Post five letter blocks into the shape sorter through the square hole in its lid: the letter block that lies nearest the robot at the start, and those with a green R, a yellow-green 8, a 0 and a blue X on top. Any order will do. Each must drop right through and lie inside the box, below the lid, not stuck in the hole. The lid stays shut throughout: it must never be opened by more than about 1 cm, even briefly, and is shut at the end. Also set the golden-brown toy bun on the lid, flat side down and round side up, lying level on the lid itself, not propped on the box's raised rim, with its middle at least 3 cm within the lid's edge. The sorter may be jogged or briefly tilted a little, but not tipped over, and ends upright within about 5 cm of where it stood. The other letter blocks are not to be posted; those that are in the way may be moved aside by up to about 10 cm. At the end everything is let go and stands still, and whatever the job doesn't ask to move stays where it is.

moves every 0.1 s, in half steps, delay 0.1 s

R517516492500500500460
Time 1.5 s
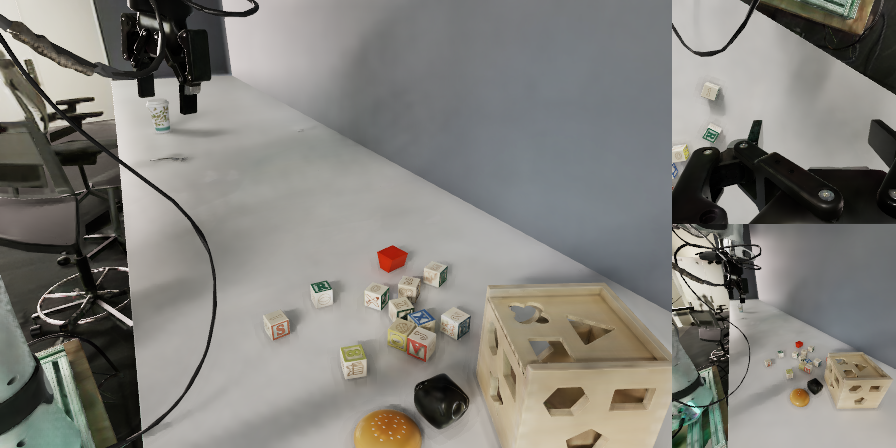C526 R447534404485599504423485561087e369478322

R531530483500502500460
R556556469496528499462
R577578458491556496472
R580586455487578495483
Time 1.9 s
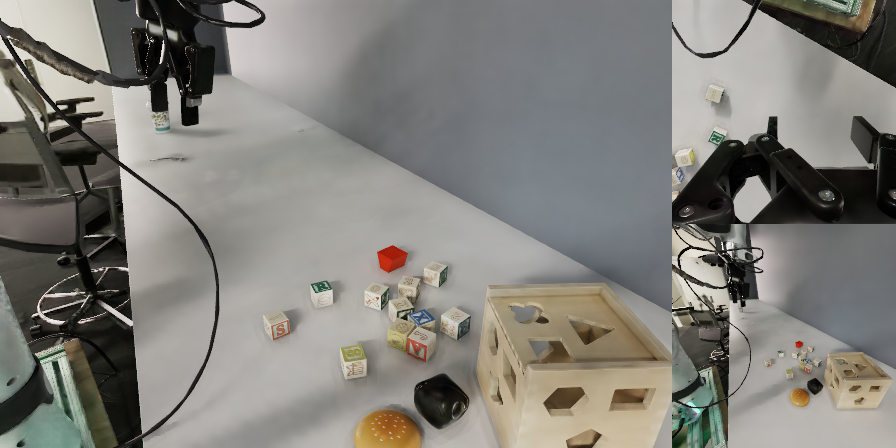C526 R449536403484599504424485564064e370477323

R572586457487590495493
R563578463486596493500
R556572467484600491500
R551570470486600491500
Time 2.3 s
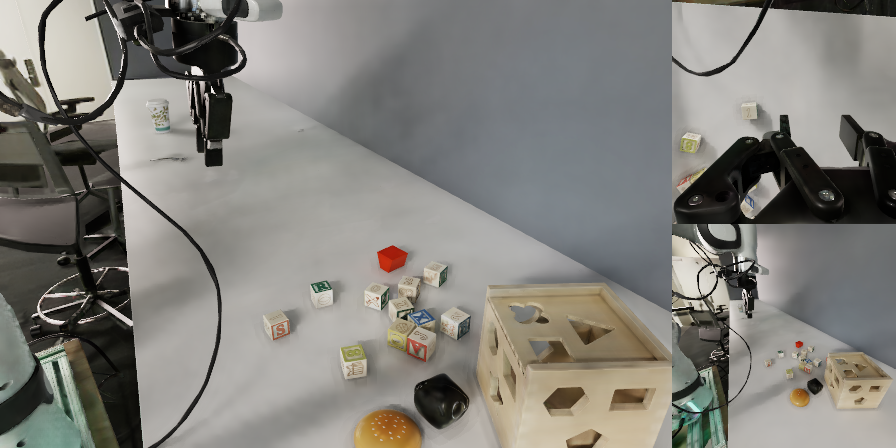C526 R461549397487599504463491593046e369475330

R547570473486602491500
R545570473488602492500
R542572476490602492500
R540574479492602494500
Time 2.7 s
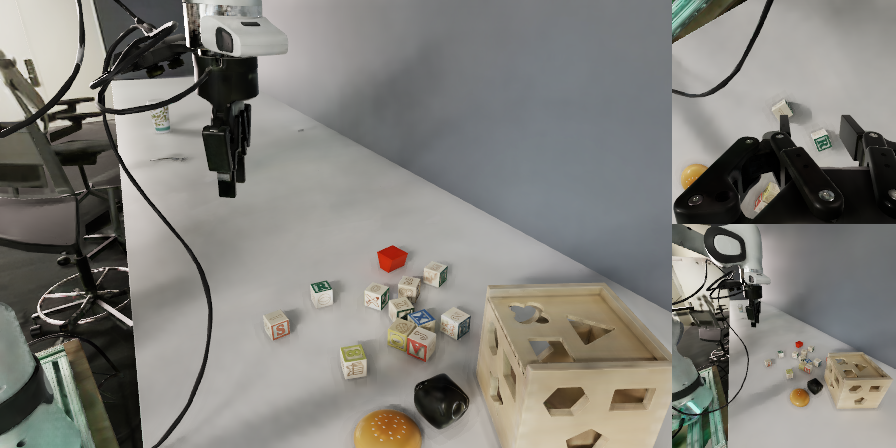C526 R468558393492600502507499600046e368474336

R536578479494602493500
R534584480496602493500
R534592480496602491500
R531604483496598493500
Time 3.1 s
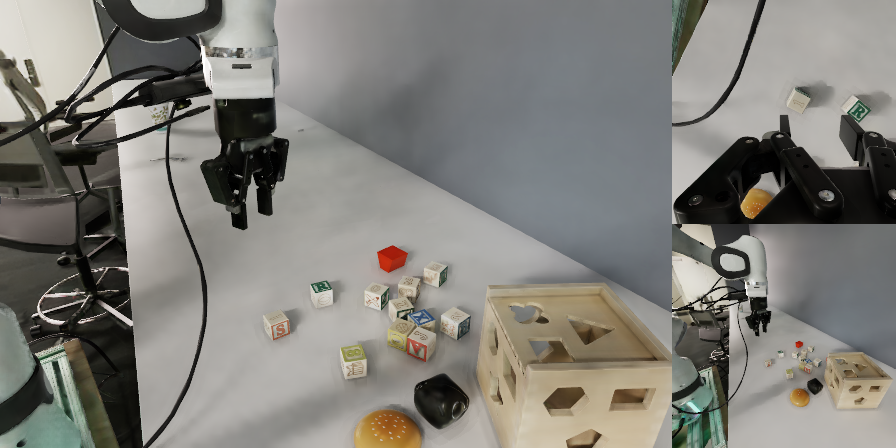C526 R474570390496600501560501580046e370473344

R525614484498592492500
R516604488499564496500
R508592492500536498500
R505558497502518498500
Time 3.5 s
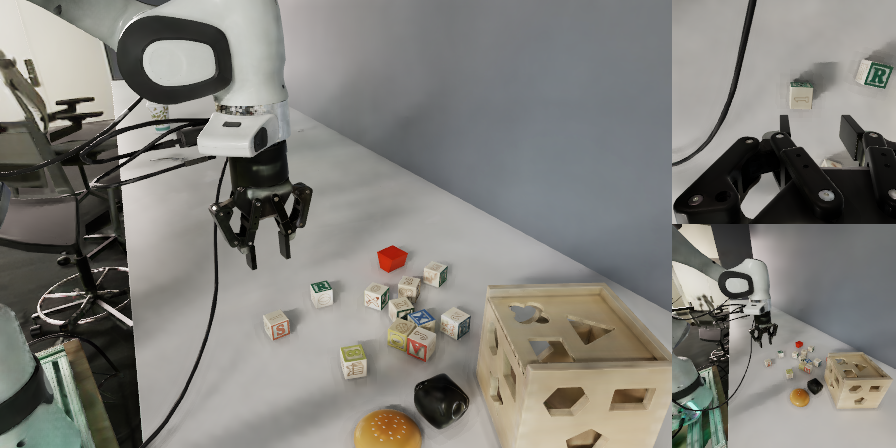C526 R478585387500600500587501550046e375471350

R504530499502510498500
R504512499502508498500
R502504500502506498500
hold
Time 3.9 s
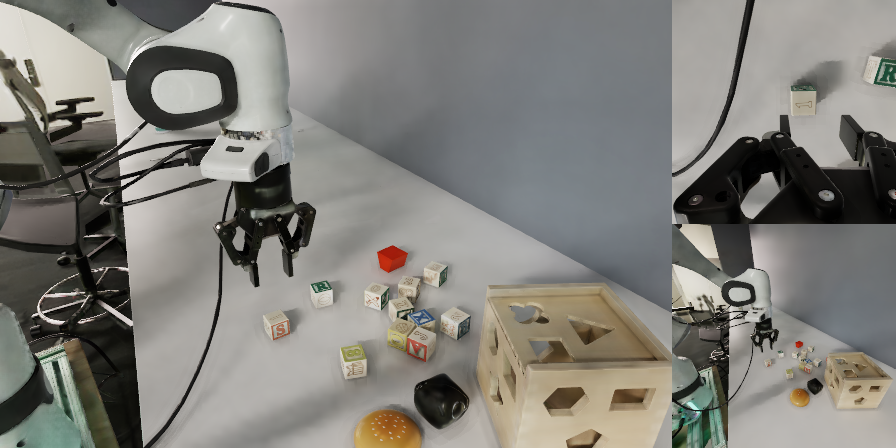C526 R478591387499600500589501546046e379470351

hold
hold
hold
hold
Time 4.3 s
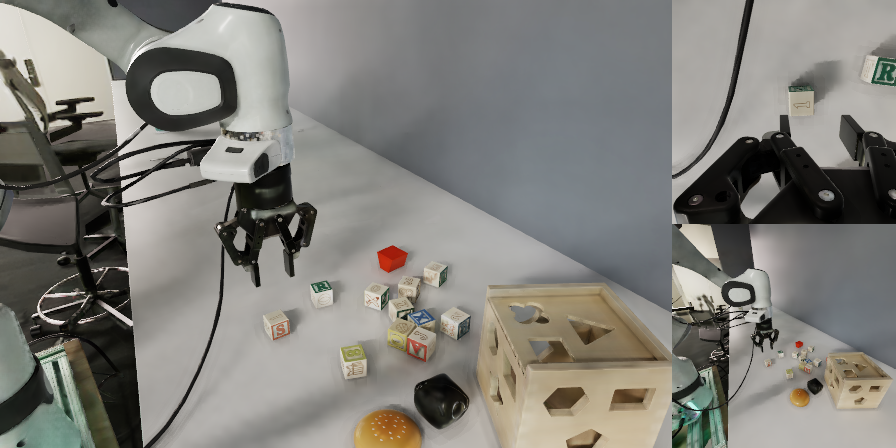C526 R478591387500600500590500544046e379470352

hold
hold
R498520498500496498500
R497544497500494498500
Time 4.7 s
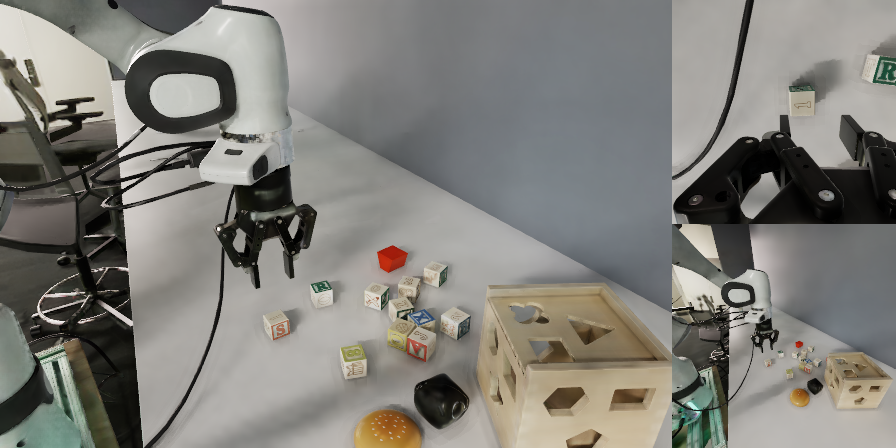C526 R478592387500600500590500544046e380470352

R495568495500490500500
R495586497500486502500
R498584498501486504500
R500578502501490504500
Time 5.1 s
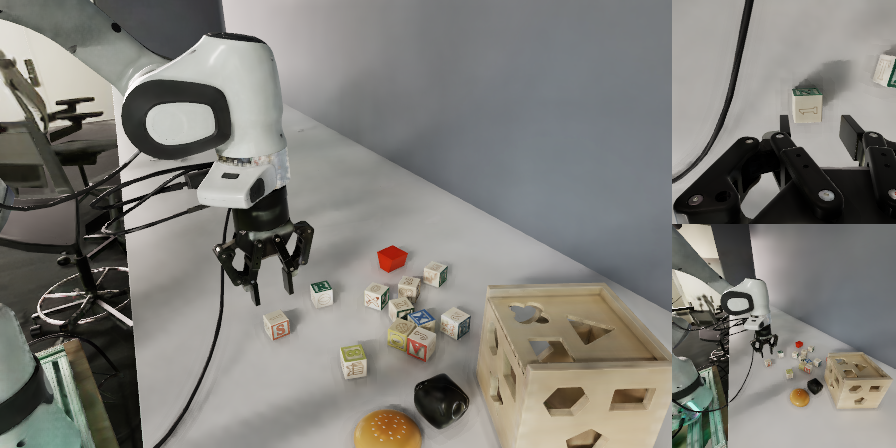C526 R478598386502600500589498545046e382469353

R505560503499492504500
R505546503499492504500
R507530503498492502500
R506518501498494502500
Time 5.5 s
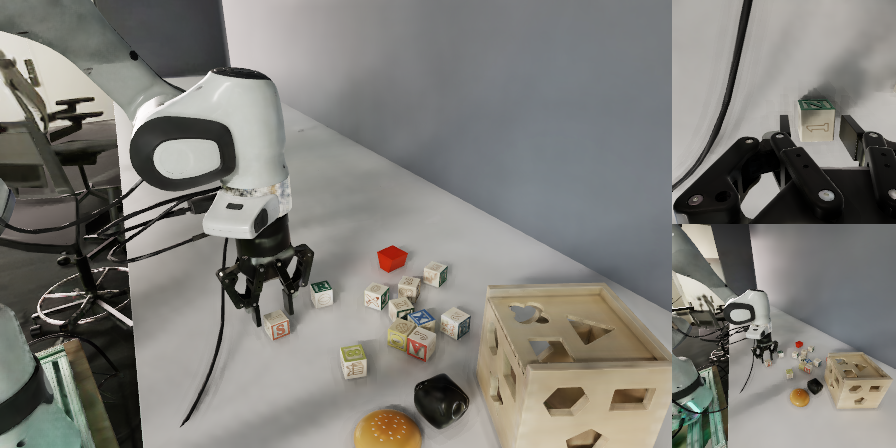C526 R477608386501600501588499547046e391468354

R506510499498494502500
R506506499498494502500
R506504499498492500500
R506504501498492500500
R506504501498494500500
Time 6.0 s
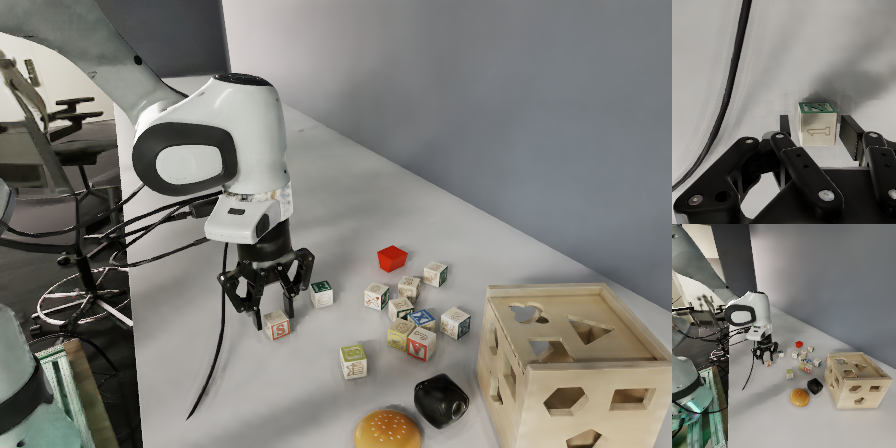C526 R477609387501600501588499547046e393468355

R506504501
R506502501
R506500501
R504498501
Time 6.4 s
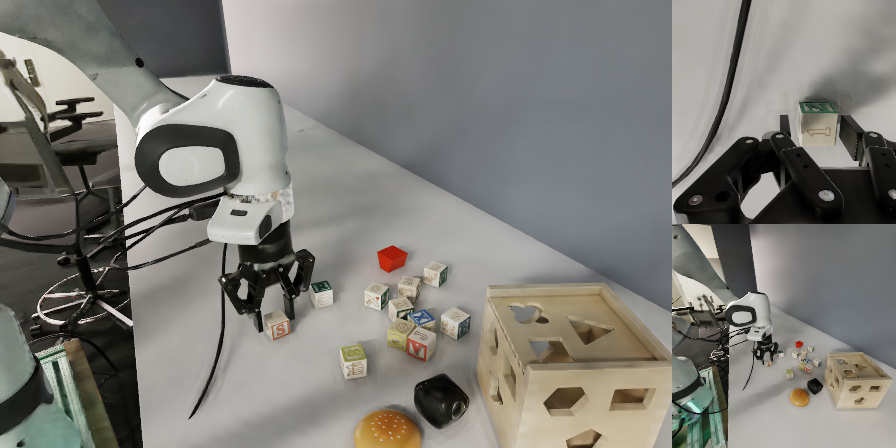C526 R477610386501600500587499549046e394468355

hold
hold
hold
hold
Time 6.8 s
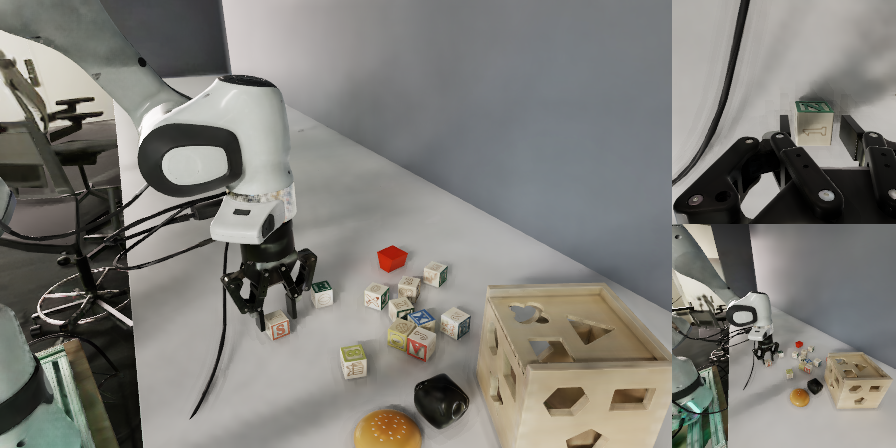C526 R478610387501600500587499550046e395468355

R498500498500500502460
R498500498500500502460
R498500498500500502460
R498500498500500502468
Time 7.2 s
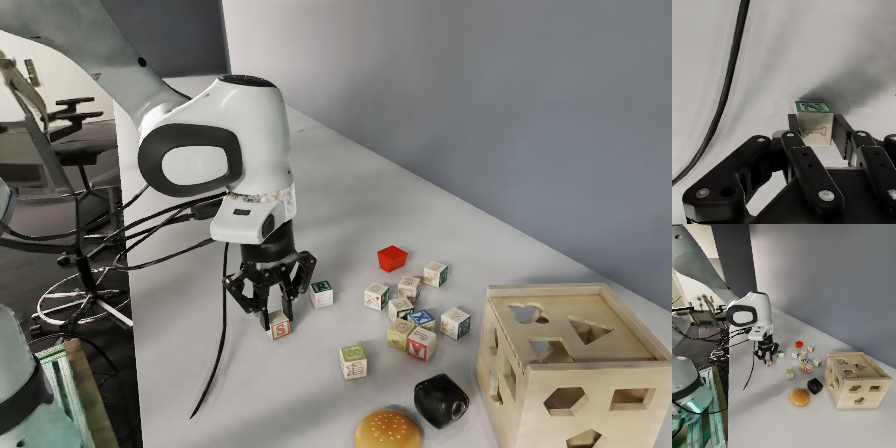C526 R478610387501600500587499550031e395468355

R498500498500500502471
R498498500500500502471
R498476500500500502471
R496452501
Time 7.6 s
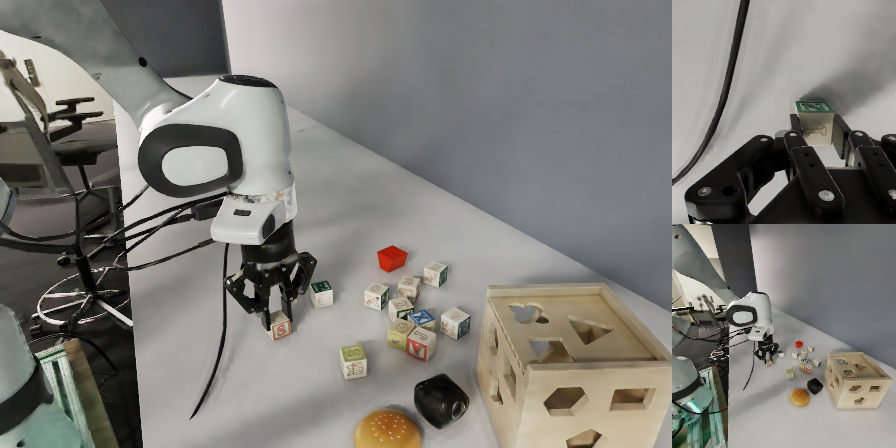C526 R478610386501600500587499550030e395468355

R516412490
R534380478
R566368456503508495490
R590372436505516495490
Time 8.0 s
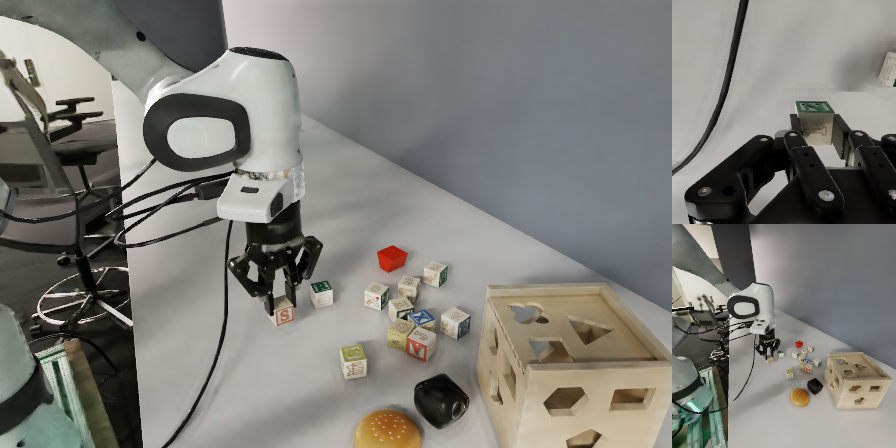C526 R482600385499600501587501549030e390468353

R609390420507524496490
R620410413510530500490
R628428414511534502490
R635442416513538503490
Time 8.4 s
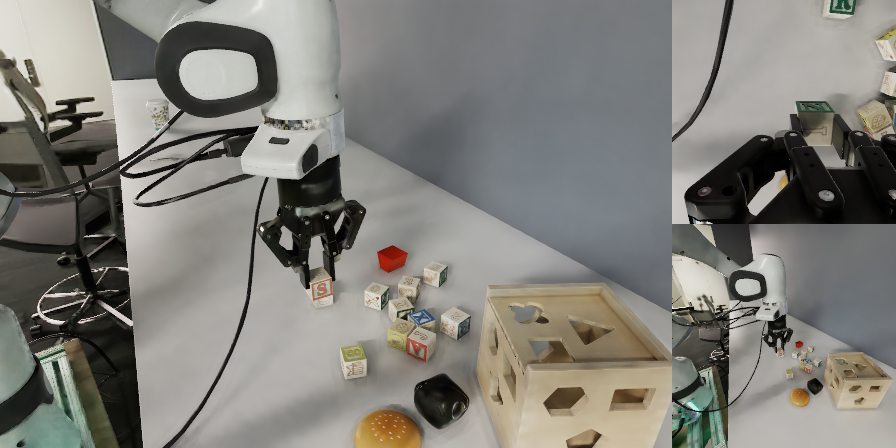C526 R497582372503600505593496537030e389468352

R642454419514538507490
R646460422514540509490
R649466425516542509490
R654468430518542508490
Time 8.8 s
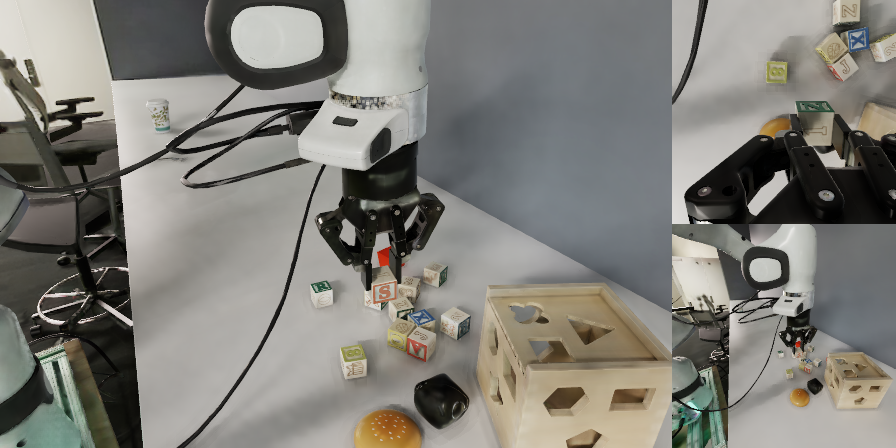C526 R517574356504599510598494519030e402468350

R657474432516538509490
R659478431516534509490
R652486439512524508490
R645494444510516506490
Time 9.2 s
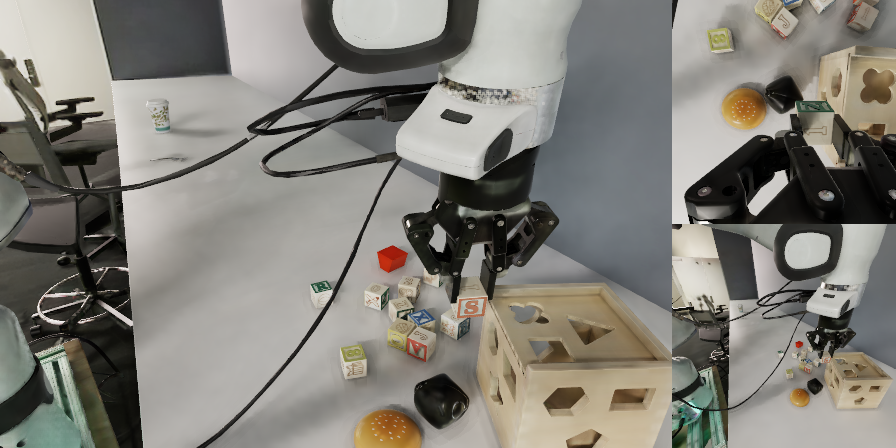C526 R537569342504599516600496502030e420471346

R615510466507510505490
R589522484505506503490
R556520504505504503490
R532510515507502503490
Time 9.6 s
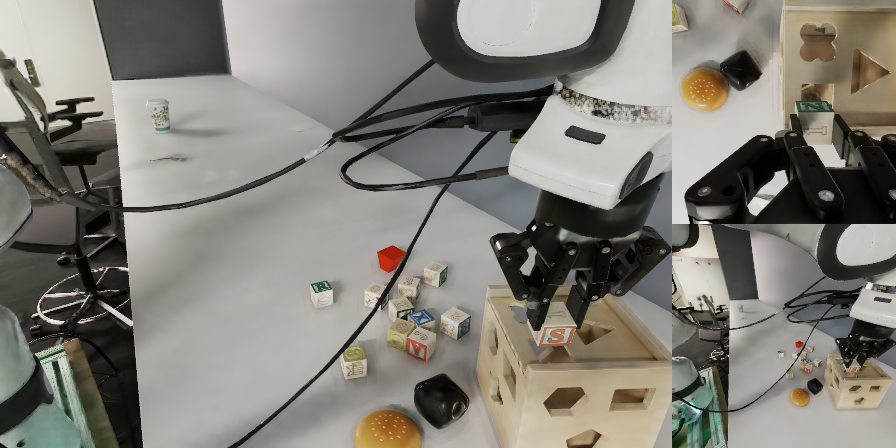C526 R553571332503599517600497497030e435478343

R517498521506502501490
R511490522
R507490523
R505492523
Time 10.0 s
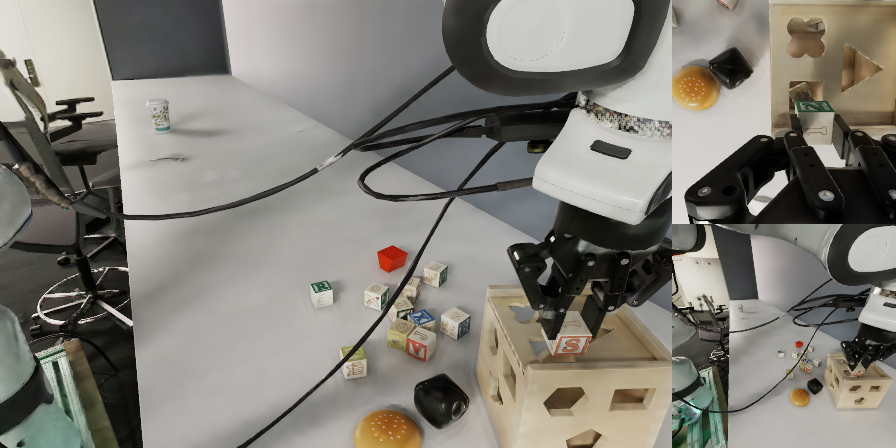C526 R555572332503599517600498497030e439480343

R504496520
R504498516
R503500512
R502502508
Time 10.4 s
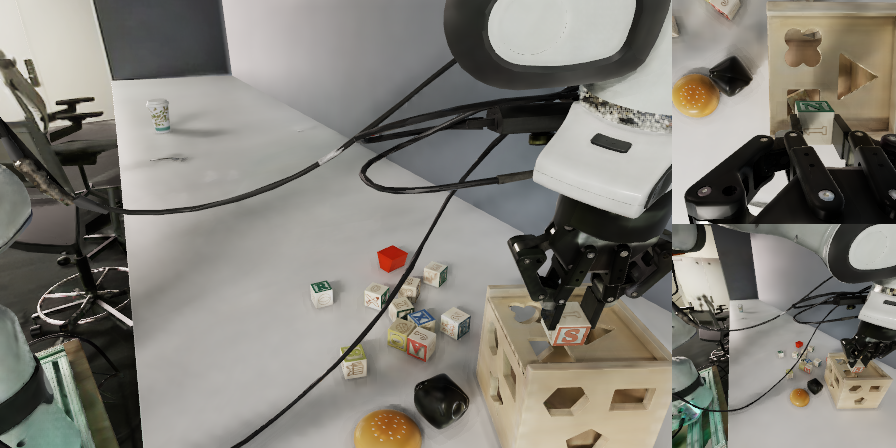C526 R556571334503598519600498496030e439480343

R501502504
hold
hold
hold
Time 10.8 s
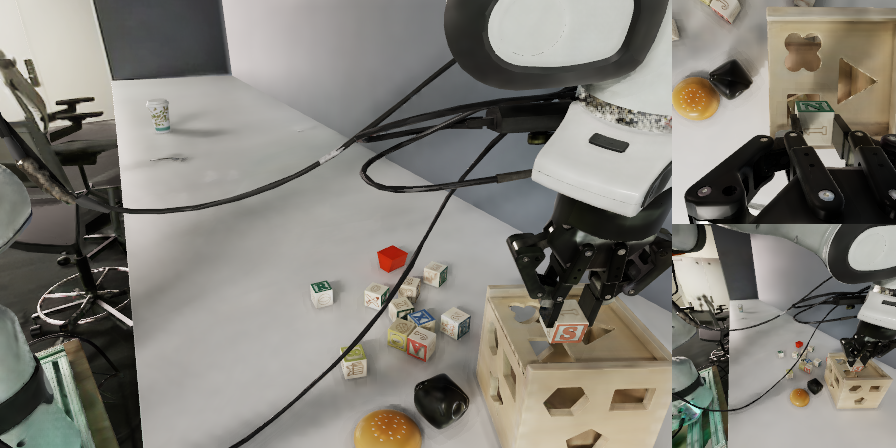C526 R556571335503598519600498496030e439480343

hold
R500504500
R498510502
R498516502
R500522502
R500522502
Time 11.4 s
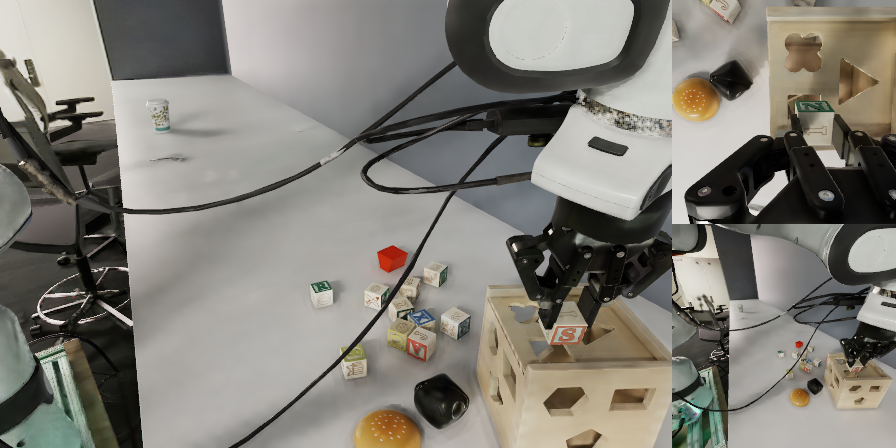C526 R556572335502598519600498496030e439480343

R500524500
R502520500
R502518500
R502514500
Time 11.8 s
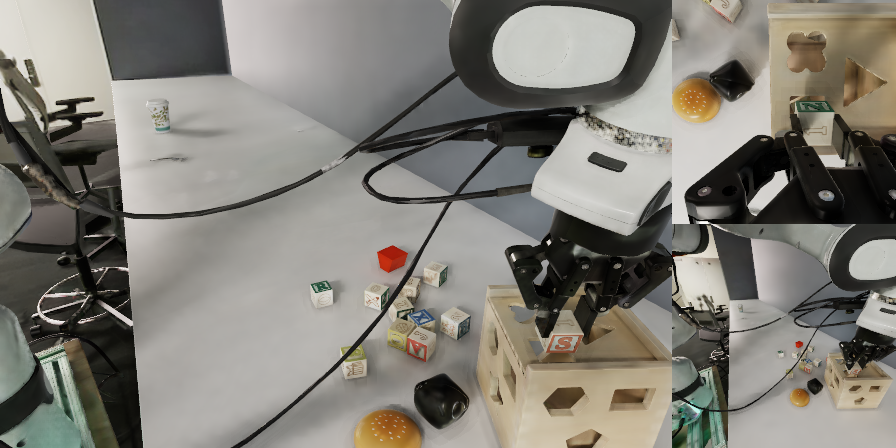C526 R555575335501598520600500496030e440481343

R502512500
R500512500
R500512500
R498512500
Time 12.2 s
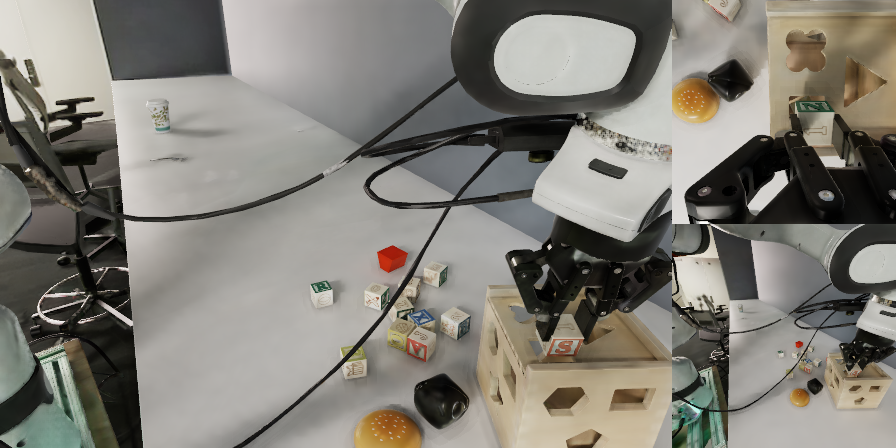C526 R556576335501598520600500496030e441481343

R498512500
R496512501
R496512501
R496510501
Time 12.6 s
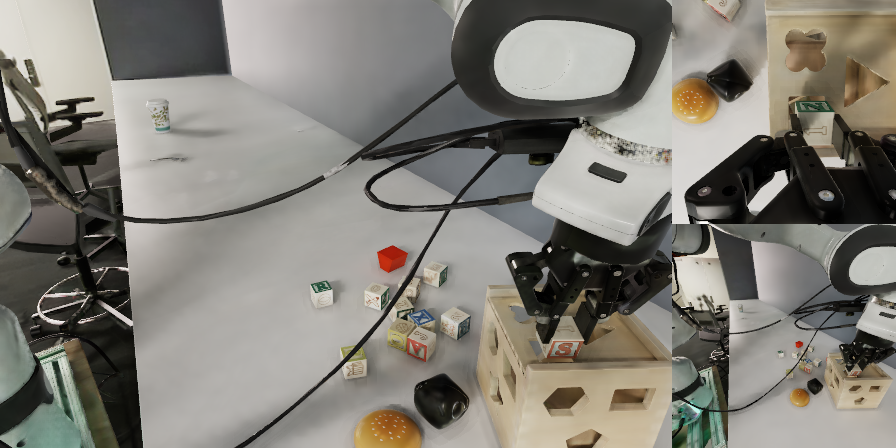C526 R556577335501598520600500496030e441481343

R496510501
R496508501
R496508501
R496506501
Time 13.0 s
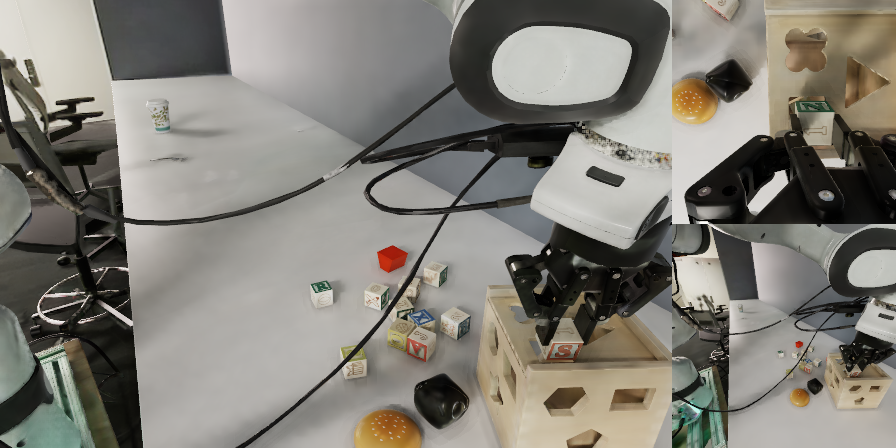C526 R556577335501598519600500496030e441481343

R496500501
R494496501
R494492499
R494492499
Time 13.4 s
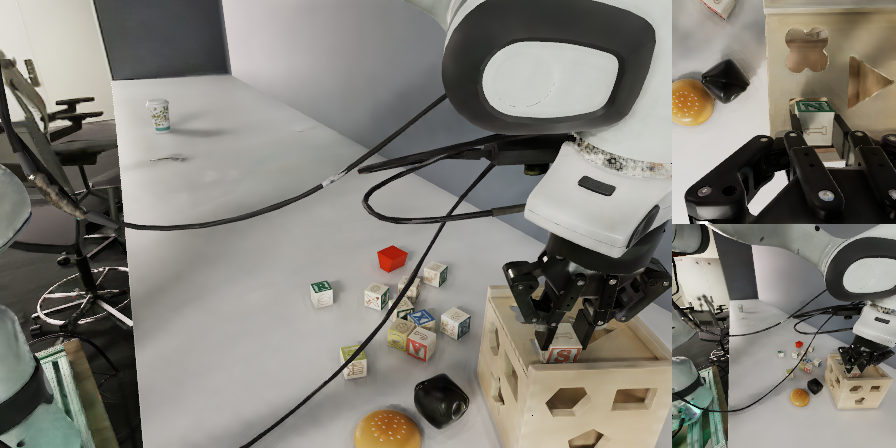C526 R556579335503598519600498495030e441481343

R496496499
hold
hold
hold
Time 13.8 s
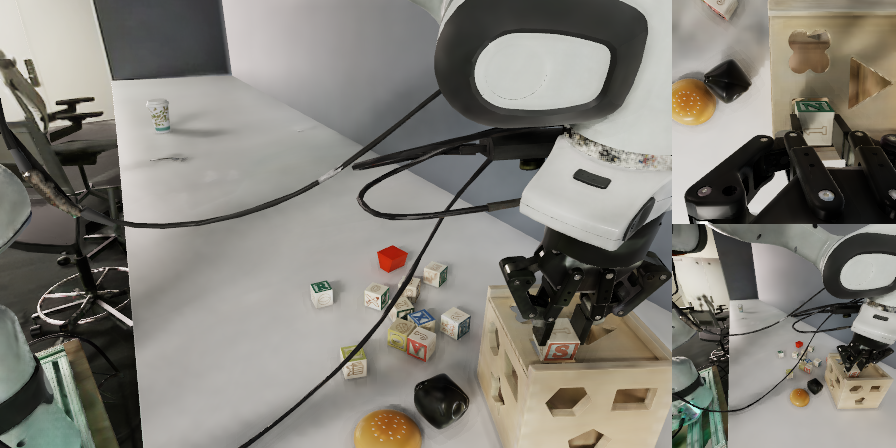C526 R555578335503598519600497496030e439480343

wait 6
R507504496
R511508493500498502490
R513508493
R517510494
R522512497
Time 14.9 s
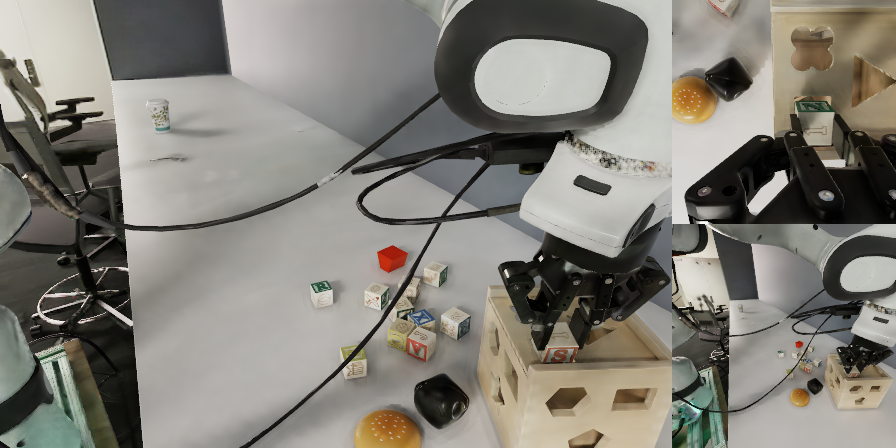C526 R555579335503598519600498496030e440480343

R522512499
R518512500499500504490
R515512501
R511510502
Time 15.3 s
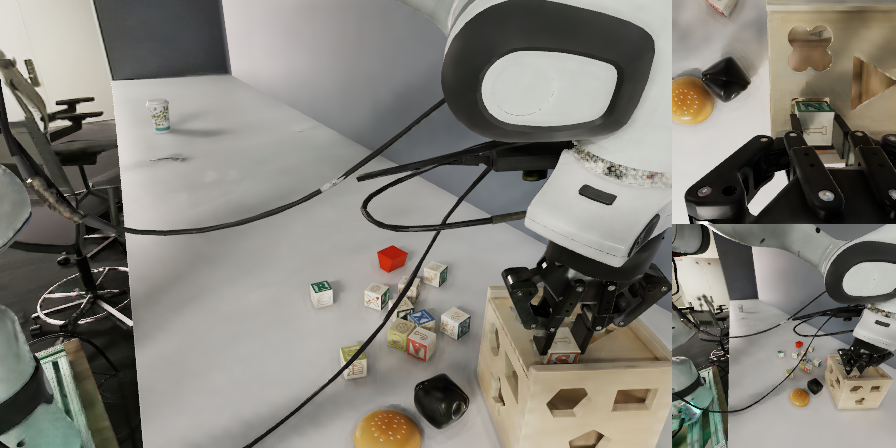C526 R556580335502598519600498497030e441481343

R505508503
R501504504
R500502502
R498502502
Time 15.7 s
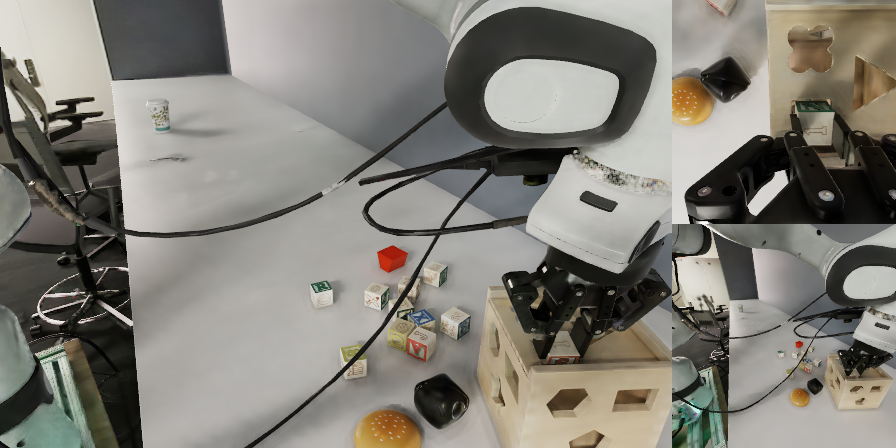C526 R556581335502598519600499497030e442481343

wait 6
R498502502
R498504502
R498502502
R498502502
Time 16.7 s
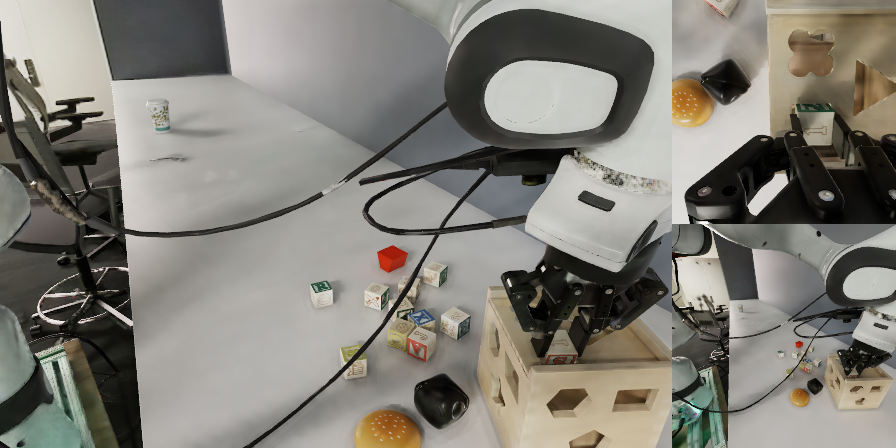C526 R556582336501598520600499497030e442482343

hold
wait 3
R498500500500500502517
R498500500500500500517
R498500500500500500517
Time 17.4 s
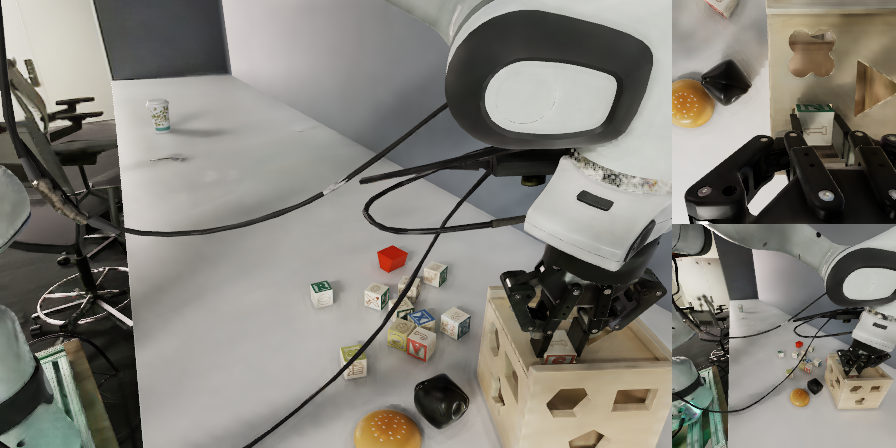C526 R556582336501598519600500497030e442482343

R500500500500500500509
hold
hold
hold
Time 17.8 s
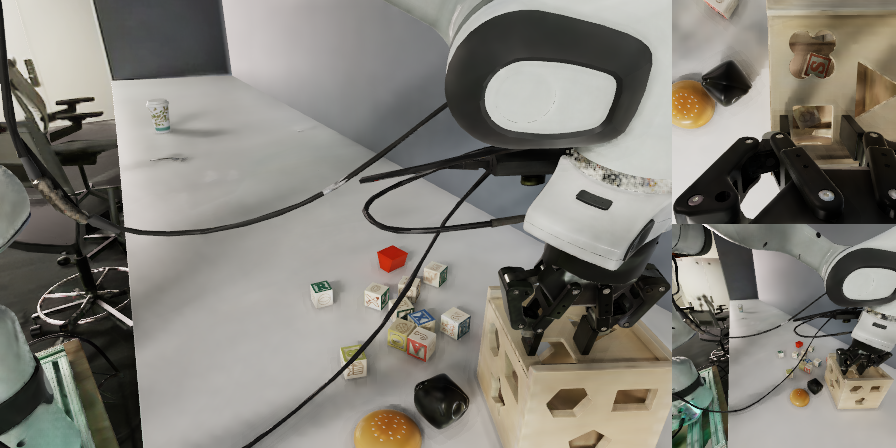C526 R555582336501598519600500497047e442482343

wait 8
R496476501
R492454502
R455446527498496500500
R417442550494494499500
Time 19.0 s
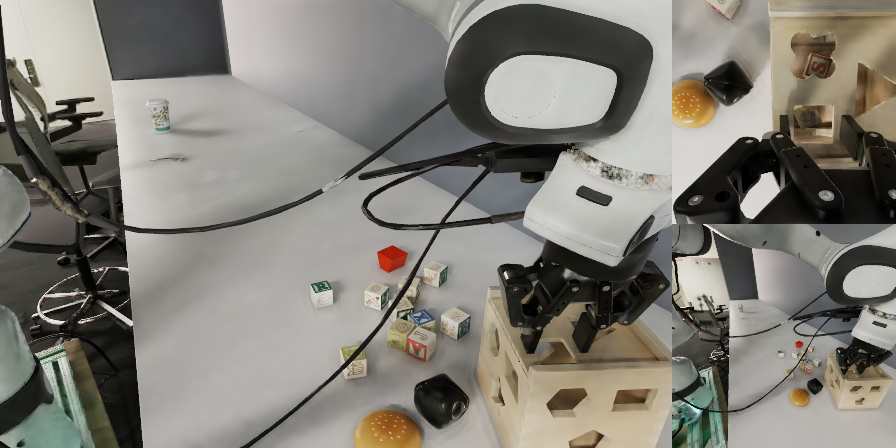C526 R555580336500598519600500497047e440481344

R375462573489490498500
R345484593485486497500
R329508598482482494500
R327526597482482492500
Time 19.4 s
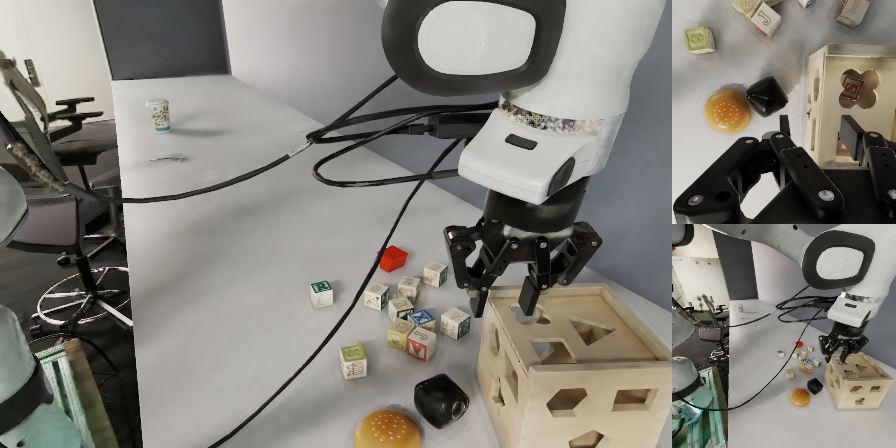C526 R541575346497599514600502503047e429475347

R332548589481482490500
R338562582481484490500
R363578566486486491500
R387588552490488490500
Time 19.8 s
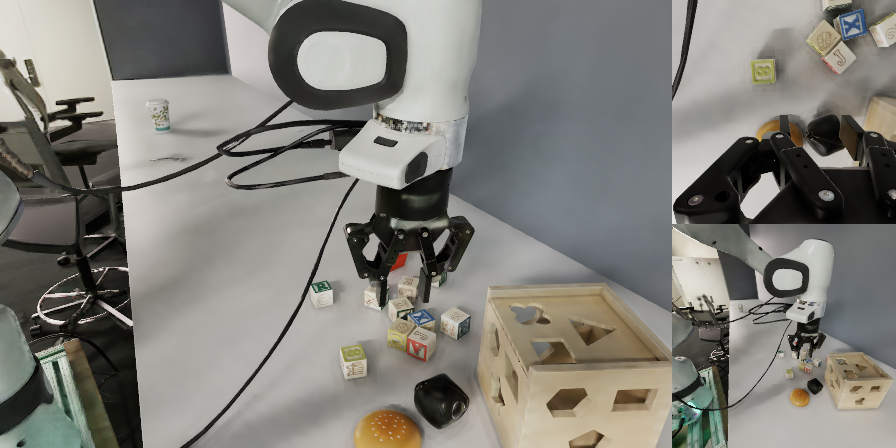C526 R518583360496600504599503513047e412469350

R429584530494494491500
R460574513496498491500
R487544505498500492500
R501520504500500492500
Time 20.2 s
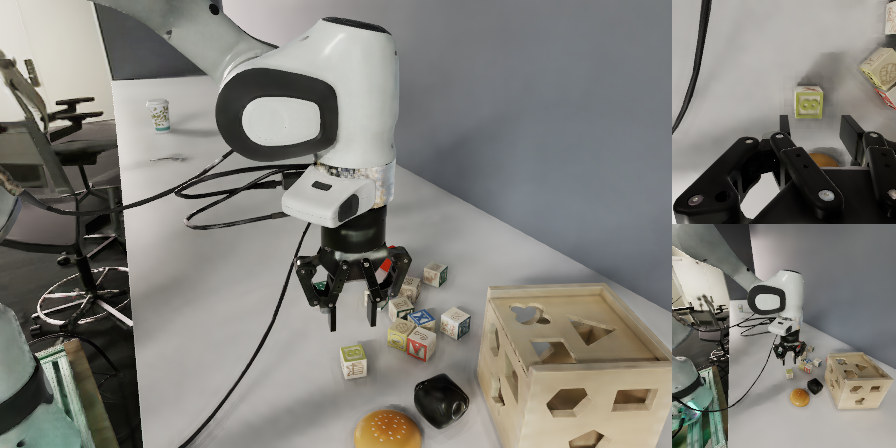C526 R505596365497600500599503517047e406468351

R509504504501500494500
R512498506501500494500
R512498506501500494500
R512498506501500494500
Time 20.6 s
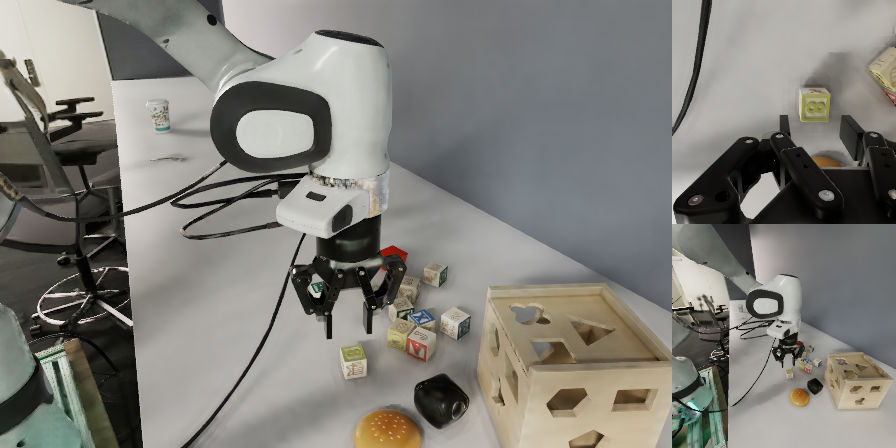C526 R505598365498600500599502517047e407468351

R509500504
R505500503
hold
hold
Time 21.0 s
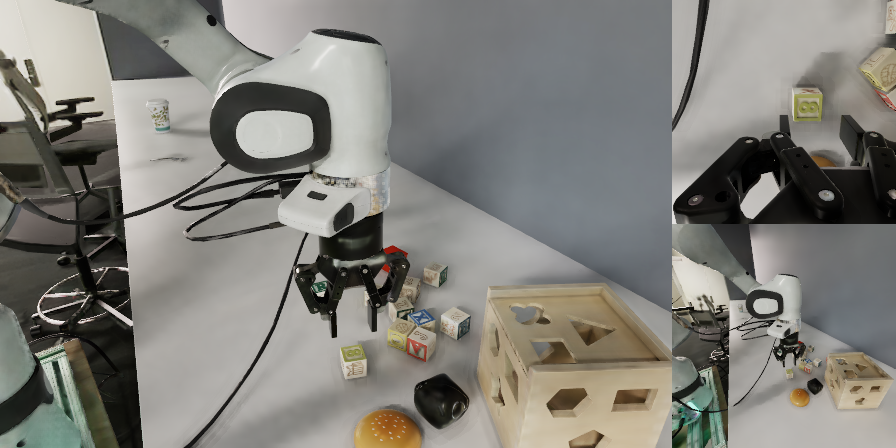C526 R506597365500600500599500517047e407468351

hold
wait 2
R500516500
R500532500
R500548500
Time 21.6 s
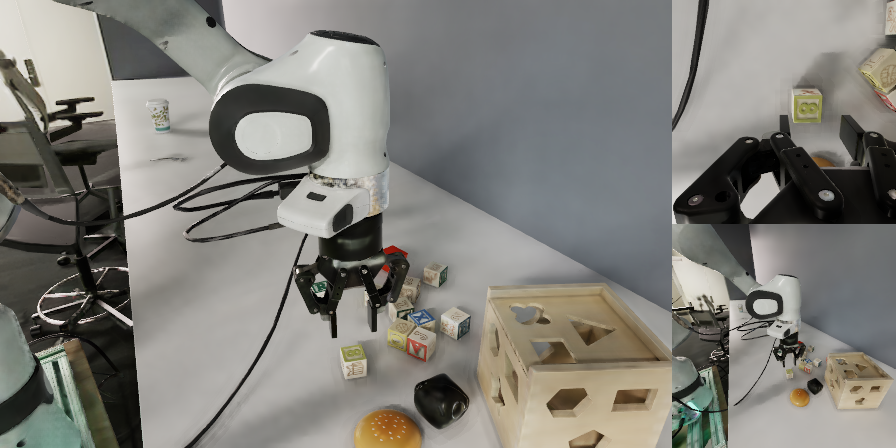C526 R506598365501600500599499516047e407469351

R500558500
R502554500
R504548501
R504536501
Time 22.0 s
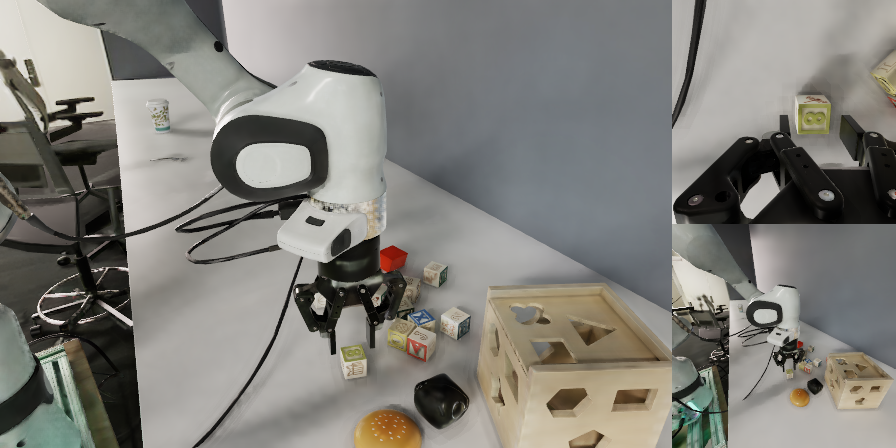C526 R505604365501600500599499517047e411469351

R504526501
R504516499
R504508499
R504504499
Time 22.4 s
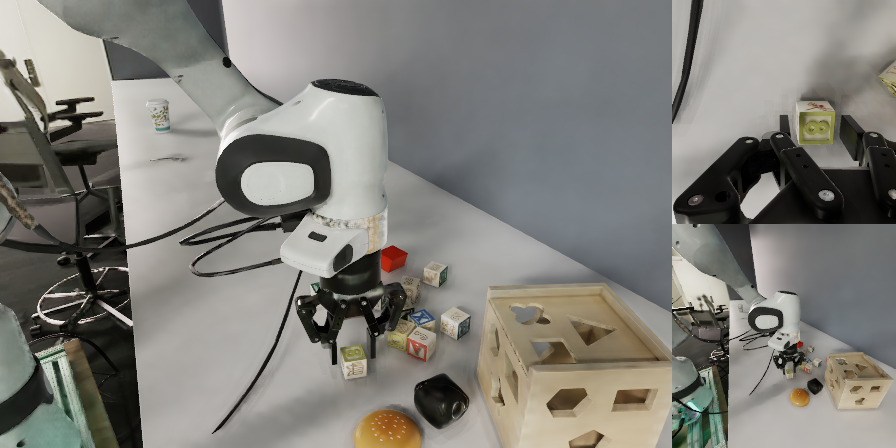C526 R506609365501600500599499517047e415470352

hold
hold
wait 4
R502500500500500500460
R504498499500500500460
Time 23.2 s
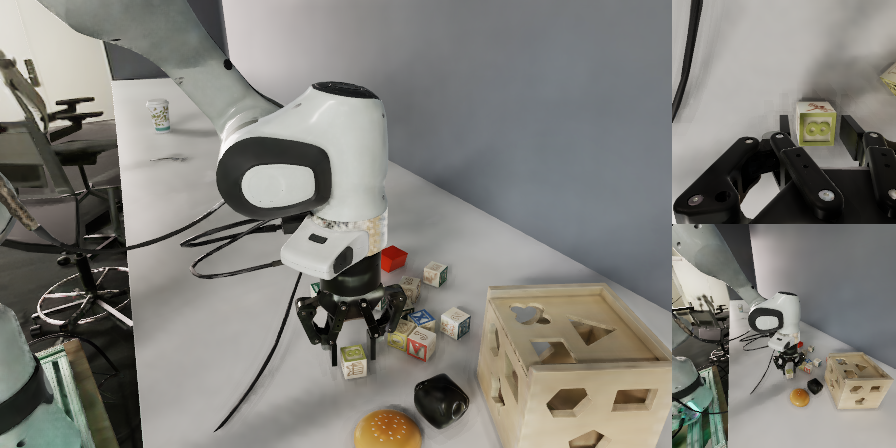C526 R506610365500600500599500517045e415470352

R502498500500500500460
R502498500500500500468
R502500500500500500471
R502500500500500500471
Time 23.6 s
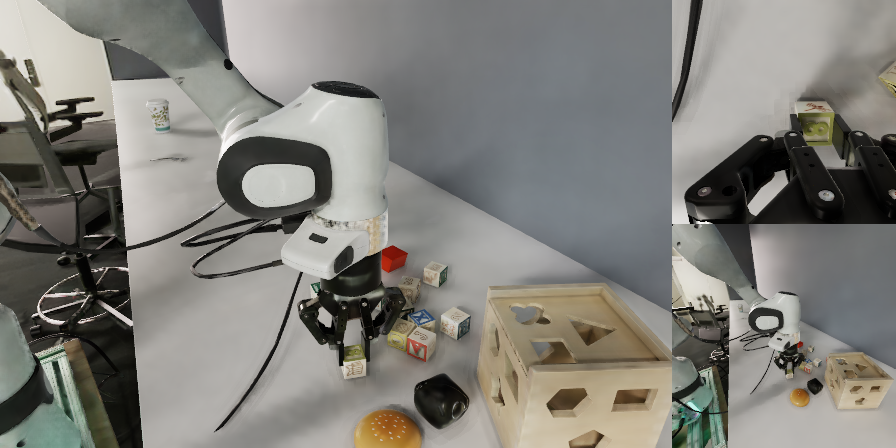C526 R506610365501600500599499517030e415470352

R502500500500500500471
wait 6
R500500498
hold
R500476498
R498454500
R510412491
R517376484502502502490
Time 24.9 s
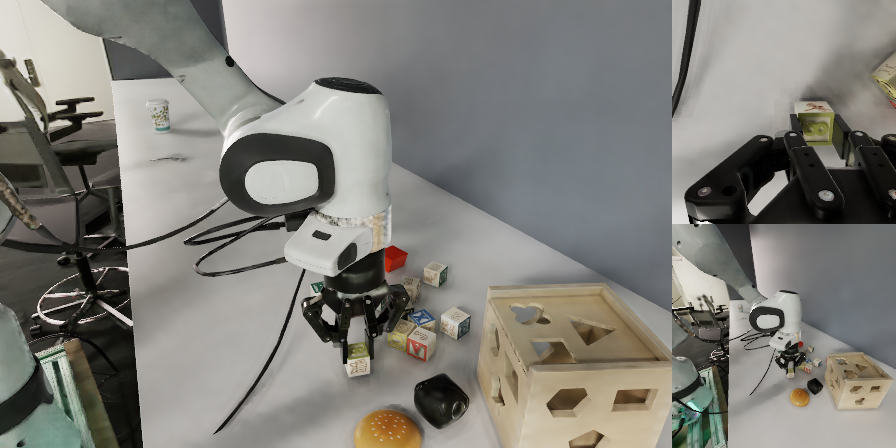C526 R507608365501600500599499516030e415470351

R542356466506506501490
R563352451511508502490
R583368440517510502490
R598386435521512503490
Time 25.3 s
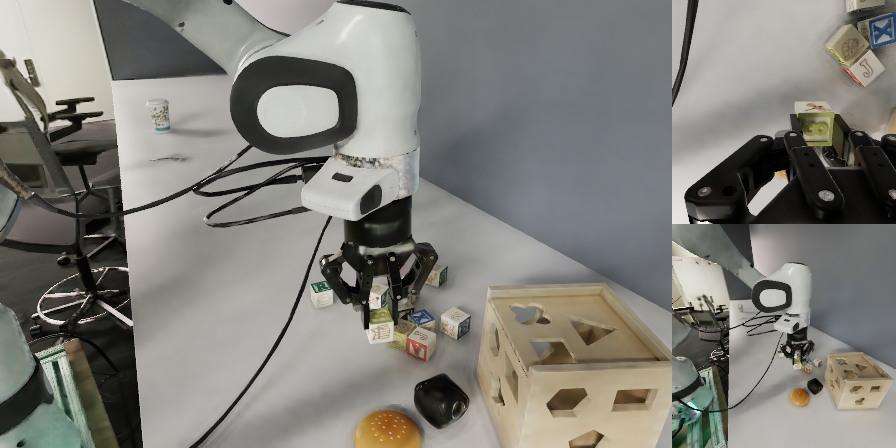C526 R516589360503600501599497512030e409469350

R612408432524514505490
R624426431524514505490
R636446432524512507490
R645460432524510507490
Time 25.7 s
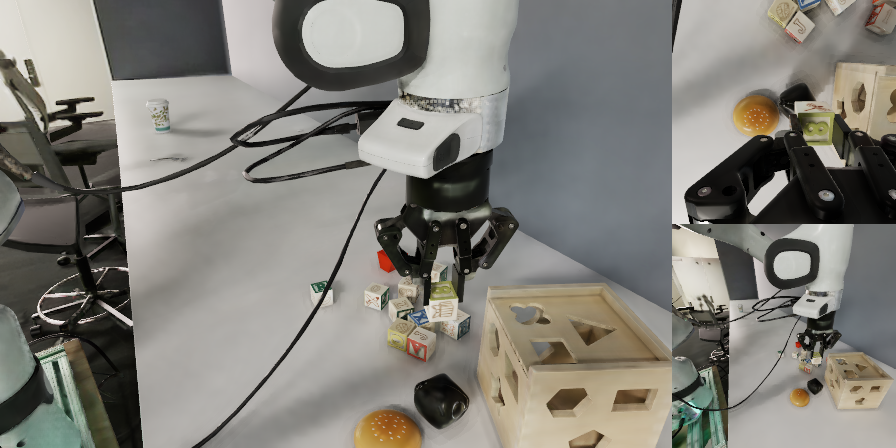C526 R532573347505599509600495501030e415470348

R638486438520504506490
R631508444515500505490
R592534471512496506490
R558550493510496506490
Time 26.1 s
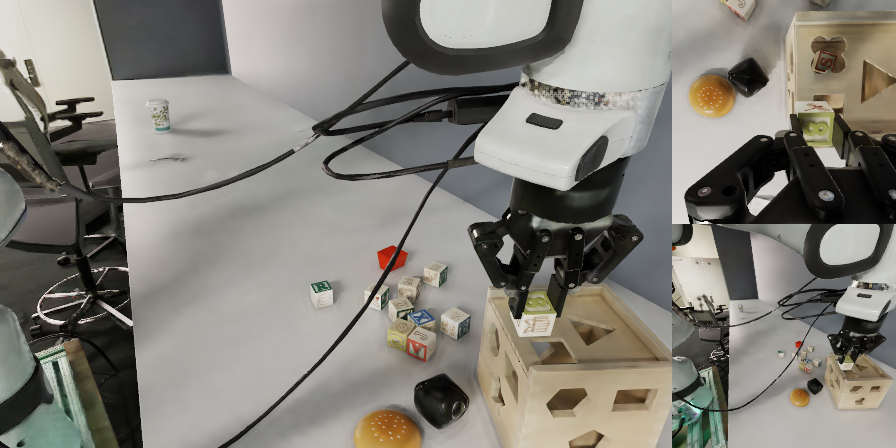C526 R550570335505599515600496495030e431476345

R529540510509494504490
R512522516509494502490
R506504517510494500490
R502500516510494500490
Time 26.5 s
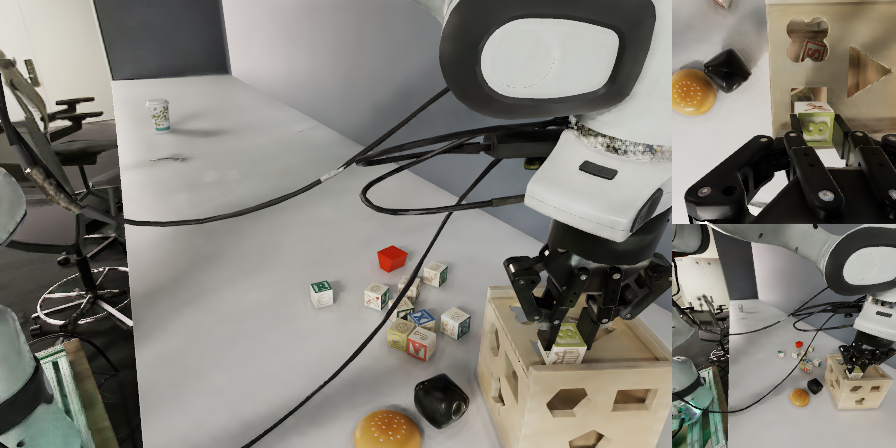C526 R555577333503599515600498495030e440480345

R502500516508496500490
R501502514508496500490
R499502515508496500490
R499504515508496500490
R499504515508496500490
R499504515508496500490
R499504515508496500490
R499504515508496500490
